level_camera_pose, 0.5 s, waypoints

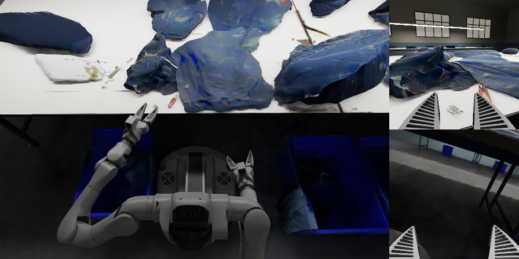R 226 1153 504, 1 41 91, 96 -27 12, 119. L -262 943 701, 35 11 93, 94 0 -35, 59. Camera 990, -2 86 51, 100 3 0
R557788376501541591596473512119 L435736425535511593594500465059

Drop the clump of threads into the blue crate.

L435738428536511593593501464053
